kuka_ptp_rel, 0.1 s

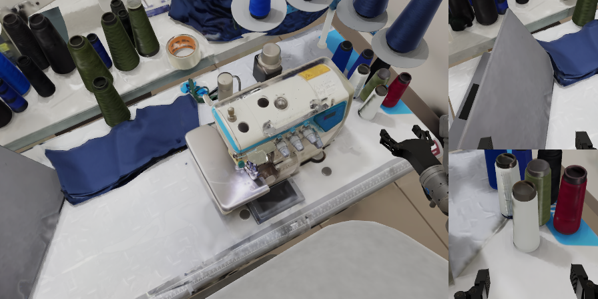R joints -61 24 26 -117 43 1 -8, 279 -491 124, 86 -29 -42, -33 -95 0, 72. L joints 25 43 -56 -119 -14 59 -70, 354 438 310, 73 -31 -61, -38 -93 2, 72. Camera 123 49 882, 36 -18 -91, -45 -89 0

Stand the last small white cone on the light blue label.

END
